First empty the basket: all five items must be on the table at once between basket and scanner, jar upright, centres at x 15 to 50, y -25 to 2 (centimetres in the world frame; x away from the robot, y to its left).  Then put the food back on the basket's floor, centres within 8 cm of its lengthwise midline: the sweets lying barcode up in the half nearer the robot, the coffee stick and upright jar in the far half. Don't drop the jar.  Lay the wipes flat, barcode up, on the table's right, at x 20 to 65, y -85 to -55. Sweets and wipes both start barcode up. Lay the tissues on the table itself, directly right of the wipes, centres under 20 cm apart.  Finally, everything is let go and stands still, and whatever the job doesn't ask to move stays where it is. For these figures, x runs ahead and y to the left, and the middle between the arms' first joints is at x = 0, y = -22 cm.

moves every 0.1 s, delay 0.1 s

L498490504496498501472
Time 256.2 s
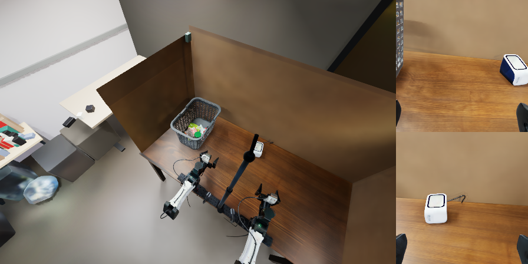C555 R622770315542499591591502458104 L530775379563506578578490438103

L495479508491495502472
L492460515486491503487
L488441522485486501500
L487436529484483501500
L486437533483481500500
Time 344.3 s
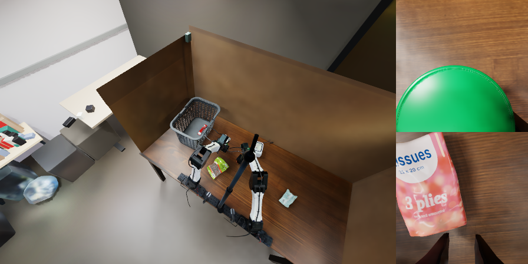C555 R593814374500600499573499432020 L558803413534584543578501437067

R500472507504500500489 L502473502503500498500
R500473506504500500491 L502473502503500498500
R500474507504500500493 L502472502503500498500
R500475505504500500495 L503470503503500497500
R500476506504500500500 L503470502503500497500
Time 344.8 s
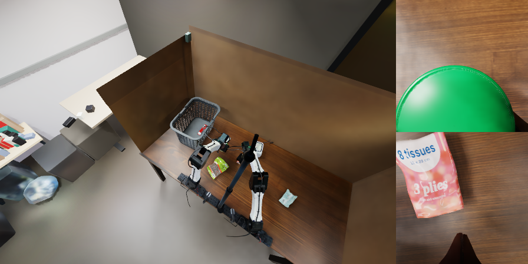C555 R593809373500600497574498432000 L557802412531587539578501437067

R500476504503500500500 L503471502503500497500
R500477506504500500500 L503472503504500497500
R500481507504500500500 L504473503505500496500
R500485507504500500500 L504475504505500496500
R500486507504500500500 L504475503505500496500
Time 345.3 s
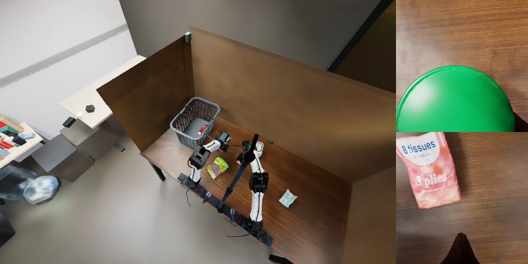C555 R593806372500600496574497432000 L557800411530587538578501437067

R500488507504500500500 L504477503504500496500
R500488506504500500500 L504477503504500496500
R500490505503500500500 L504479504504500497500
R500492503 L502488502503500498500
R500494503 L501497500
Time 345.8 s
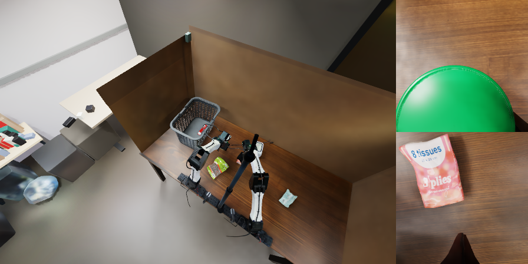C555 R593804374500600498574499432000 L558794413533584542578501437067

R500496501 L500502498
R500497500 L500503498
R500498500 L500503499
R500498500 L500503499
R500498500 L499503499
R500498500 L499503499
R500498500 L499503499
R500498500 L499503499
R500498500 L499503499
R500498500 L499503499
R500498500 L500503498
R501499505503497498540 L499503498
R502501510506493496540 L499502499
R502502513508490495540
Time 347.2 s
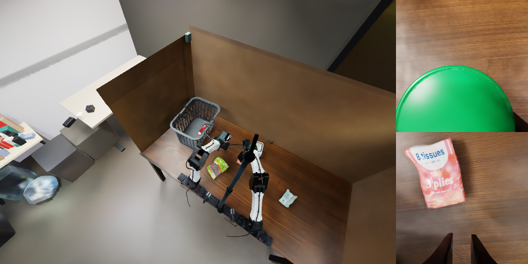C555 R594804376501600502575500434039 L558794413533584542578501437067

R502503511507488494540
R503504509506487493532
R504504510506487493513
R505505509505487493500
R505506509505487493500
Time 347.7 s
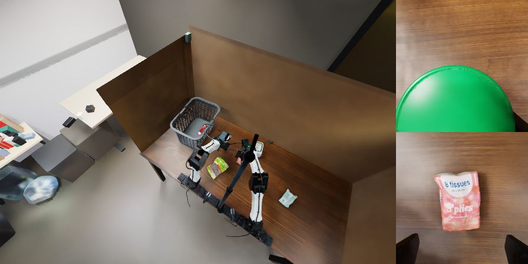C555 R594806383507599514584502446081 L558794413533584542578501437067

R505518506503490495500
R505530504501494497500
R504533500499497498500
R504534499497499499500
R504531496496499499500
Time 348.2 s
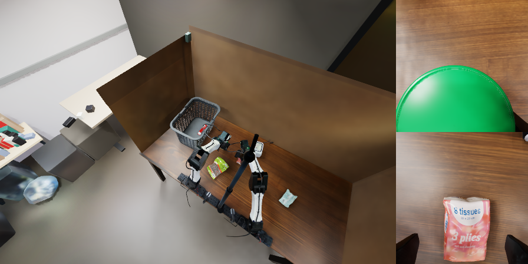C555 R595811388510597523588502453081 L558794413533584542578501437067

R504531494495500499500
R504532491493500500495
R504531491493500500495
R504530491493501500490
R503530491493501500490
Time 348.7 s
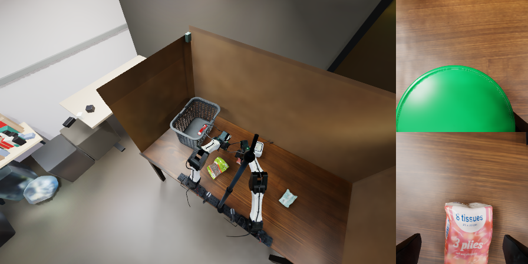C555 R596811389510597524589502454073 L558794413533584542578501437067

R503528491494501500490
R504528491494501500490
R503524492494501500490
R501515495496500500490
R501496502501500500490
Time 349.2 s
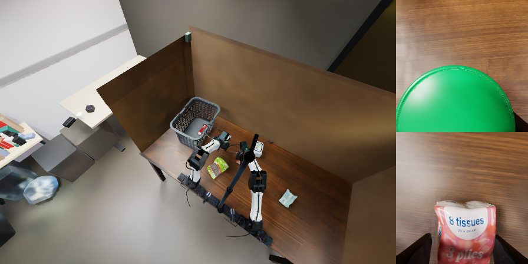C555 R596819387510598518589499454054 L558794413533584542578501437067

R500480508505500500490
R500471511507500500490
R500464513508500500490
R500459511506500500495
R500455509505500500495
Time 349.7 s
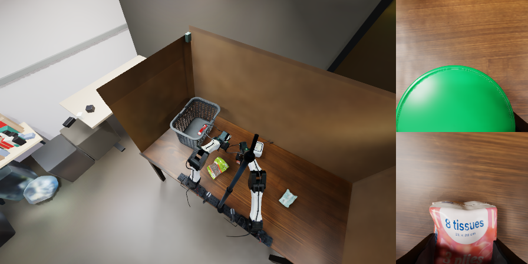C555 R596818386510598517589499454049 L558794413533584542578501437067

R500451507504500500495
R501452502502500500505
R500460506505500500500
R500470509506500500500
R500477508506500500500
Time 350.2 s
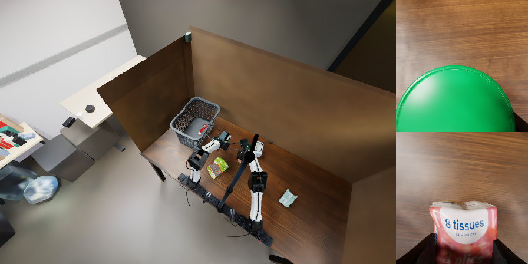C555 R596809385510599513589497454049 L558794412533584542578501437067

R500477509506500500500
R500478509506500500500
R500478509506500500500
R500481507505500500500
R500485504504500500500
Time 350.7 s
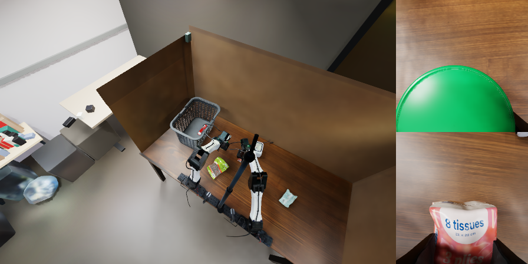C555 R596807386510598516589498454049 L558794412533584542578501437067

R500487502503500500500
R500488501
R500490501
R501493501
R500497500
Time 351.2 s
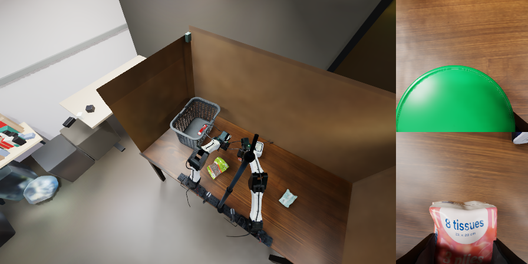C555 R596803387510598518589499454050 L558794412533584542578501437067

hold
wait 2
R514498489498502500500 L495483503500498500500
R528496479497503501500 L491465506500497500500
R548494462494505502500 L486438511502495499500
R562496451493507503500 L481418517505493497500
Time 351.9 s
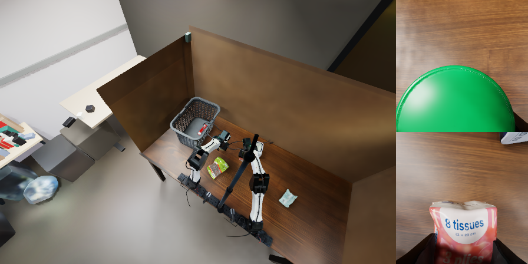C555 R603800382511598517587499452050 L554789411528588537579501438067

R564501445493506504500 L475407517507491496500
R560504444493505505500 L473405516508491496500
R556505443494504505500 L468410514507490496500
R554506443495503505500 L465414514507490497500
R554506442497503505500 L459421516507489497500
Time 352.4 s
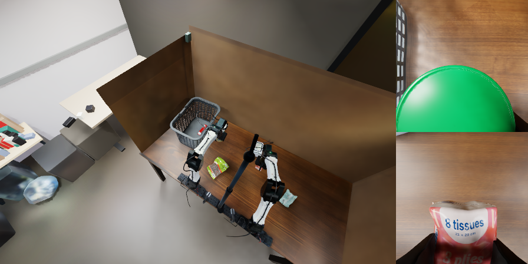C555 R632795360512599509580496440050 L542754415525587543585501448067

R554506442498503505500 L456429518507489498500
R552507441498503505500 L446448522506488501500
R550509441498503505500 L439461525505489503500
R549511441499502505500 L432485530502489506500
R548511441500502505500 L430503533499490508500
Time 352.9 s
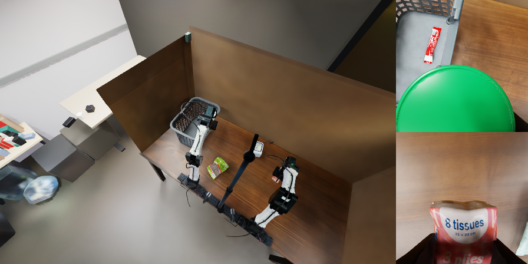C555 R658793335512599507573496432050 L518730422515583554595503468067

R548512441501502504500 L440531536492492508500
R547513441501502503500 L451549538487494507500
R545517442502502503500 L470559546488496504500
R544520441502502503500 L482560554492497502500
R542527443503502503500 L493558560497498499500
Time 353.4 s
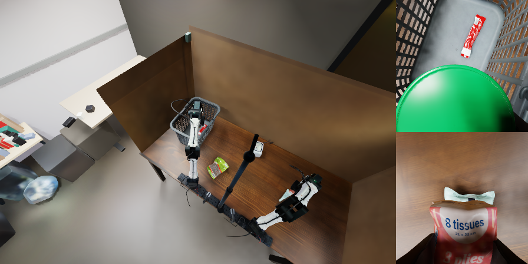C555 R683792309516598508565495424050 L499747440503590544598507480067

R542535445504502503500 L496558560499498498500
R536553454504502504500 L499559560502497497500
R530569461504502505500 L501558559503496497500
R511574477503500508500 L502561554503496496500
R495573489502498511500 L502567551503495495500
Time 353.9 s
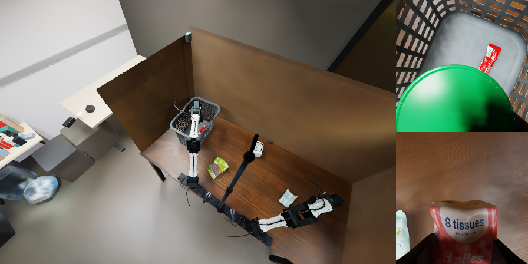C555 R703802289526596510557493418050 L499771466503588547599506484067

R487562500502497511500 L501568545504495495500
R486552503502498510500 L500572534502495495500
R485543502502499509500 L499568518499497496500
R484537501502499509500 L498561506496498497500
R484534501502499510500 L498545498496499498500
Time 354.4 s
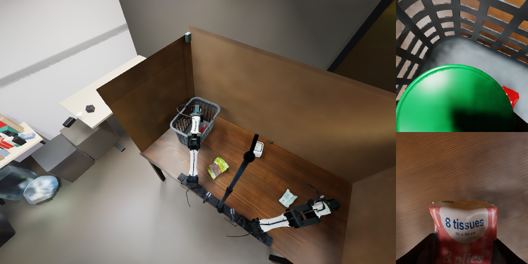C555 R704810288525596511559494419050 L500795481504584554599502489067

R485532501502499509500 L498532498
R486531501502499509500 L497522497
R485532501501499509500 L497515496
R487527500501499508500 L497510498
R492517500501500505500 L497509498
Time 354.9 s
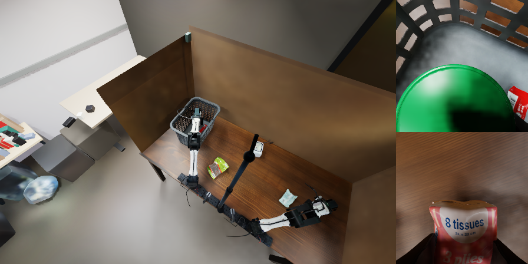C555 R700817289518598512559498420050 L500801481504584554599502489067

R498505501 L497509498
L497509498
R501500499500500500526 L498508498499500499526
R501500499500500500526 L499504499499500500526
R501500499500500500514 L500503498499500500515
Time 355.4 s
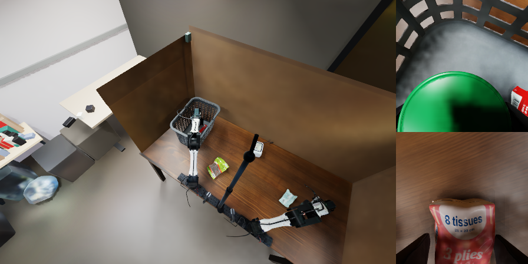C555 R700818289517598513560500420074 L499802481505584554599501490091

L501504498
L500504498
L500503498
L500503498
L500502498
L500501499
hold
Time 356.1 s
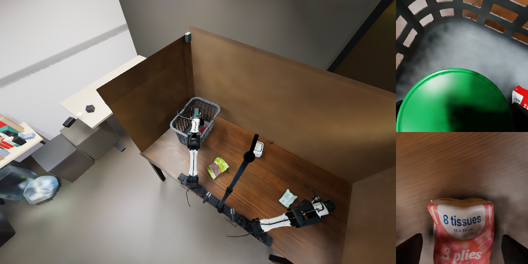C555 R700819289517598513560500420075 L499803481505585553599501490092

hold
R504489501500500497500 L500490502502500500500
R508478501501500495500 L500481503504500500500
R507464500501500494500 L500465497505500500500
R507449499501500493500 L499450490505500500500
R501428498502501491500 L497429476505500500500
R497412497503503489500 L496413468507500499500
R487406501504507487500 L497408461508501499500
R480409505505512486500 L498411458507501498500
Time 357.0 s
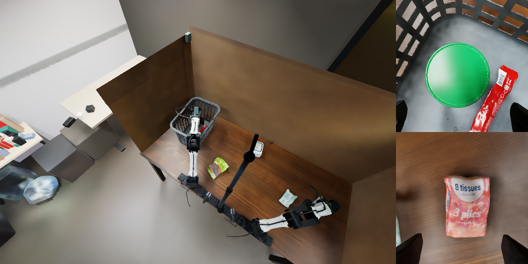C555 R695801287517598513559501419075 L498783470505584554599501489092

R469423510506517486500 L501419452505501498479
R462437514507520486500 L504425450504502499479
R462458514506518489500 L512428446505502500489
R471471510505516491500 L520428445506503501500
R484484503502512495500 L533439440505504503500
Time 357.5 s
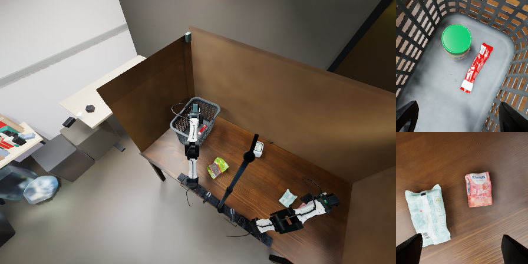C555 R683778292534592518543501410075 L500755448507584554599499488071

R490491500500508497500 L541449437503505506500
R494494499499505497500 L544467434501505509500
R494494499499503497500 L544482433499505512500
R494493500499502497500 L542499434498504513500
R495492500499502497500 L540509437498503514500
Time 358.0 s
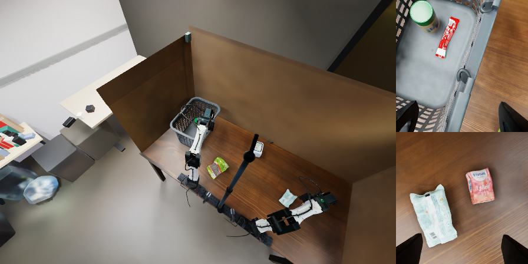C555 R682778292535592516538501407075 L522745419506587549596508473071

R496492500500502497500 L536522440497502513500
R498495499 L533529442497501512500
R499498499 L529537445496500511500
L527541447496500510500
L526545449497500509500
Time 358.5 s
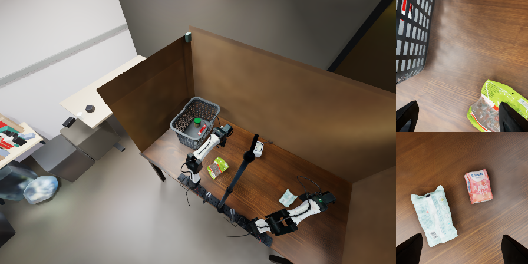C555 R681775292538591515536500407075 L539761393495593537590520461071

L526548450497500508500
L527549453498500506500
L528553454498500506500
L527554455498500506500
L525553456498500505500
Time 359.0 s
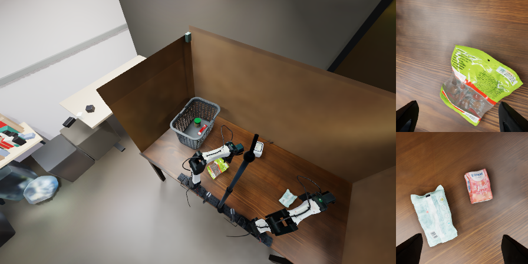C555 R681775292538591515536500407075 L551784371486594530584527453071

L520540465499500503500
L515529474
L509515486
L505506494
L503502498
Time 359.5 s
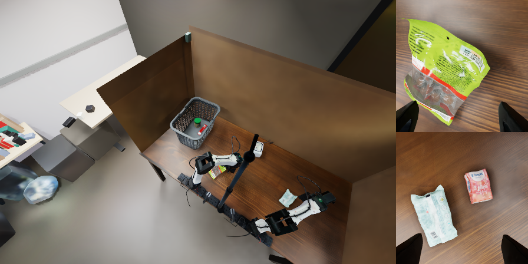C555 R681775292538591515536500407075 L556796361483595528583529452071

L503501499
L503501499
L503501499
L502501499
hold
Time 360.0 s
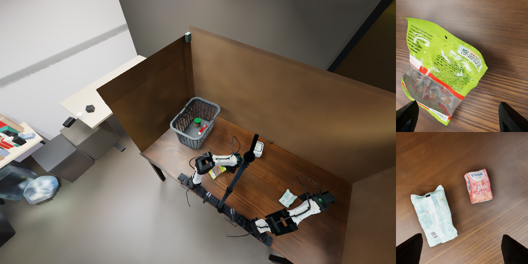C555 R681775292538591515536500407075 L557796361484595528583528452071

hold
hold
hold
hold
hold
hold
